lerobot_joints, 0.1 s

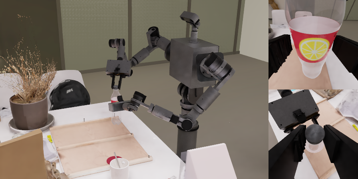R joints 159 -93 -88 -87 35 106 -10, 440 -2 310, 34 58 -74, 86 -50 0, 29. L joints 46 97 -85 -75 -73 67 57, 442 13 202, 0 -95 -31, -100 0 0, 72. Camera 942 1673 928, -32 -88 -34, -94 35 0
{"right_j1.pos": 158.7, "right_j2.pos": -93.5, "right_j3.pos": -87.6, "right_j4.pos": -86.8, "right_j5.pos": 35.2, "right_j6.pos": 106.1, "right_j7.pos": -10.0, "right_grip.pos": 41, "left_j1.pos": 45.6, "left_j2.pos": 96.6, "left_j3.pos": -84.8, "left_j4.pos": -74.6, "left_j5.pos": -73.1, "left_j6.pos": 67.2, "left_j7.pos": 56.6, "left_grip.pos": 100}

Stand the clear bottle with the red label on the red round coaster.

{"right_j1.pos": 159.1, "right_j2.pos": -93.7, "right_j3.pos": -87.7, "right_j4.pos": -86.7, "right_j5.pos": 35.0, "right_j6.pos": 106.4, "right_j7.pos": -9.7, "right_grip.pos": 34, "left_j1.pos": 45.4, "left_j2.pos": 95.4, "left_j3.pos": -82.0, "left_j4.pos": -74.2, "left_j5.pos": -74.9, "left_j6.pos": 65.2, "left_j7.pos": 56.7, "left_grip.pos": 100}
